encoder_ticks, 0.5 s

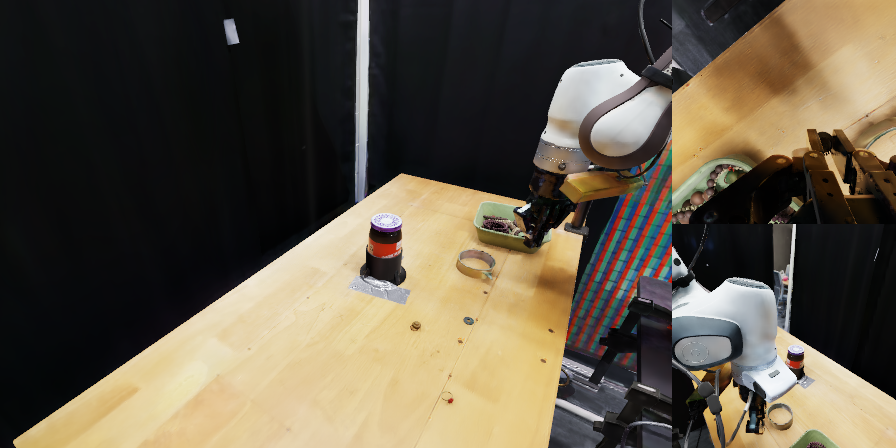R joints -9 3 -1 -152 0 158 23, 420 -82 88, 2 -2 -100, 57 82 -1, 16. Camera 357 658 484, 55 -67 -50, -78 -63 -1
1945,2085,2032,317,2052,3843,2308,16

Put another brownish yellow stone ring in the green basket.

1892,2119,1996,398,2084,3777,2182,0
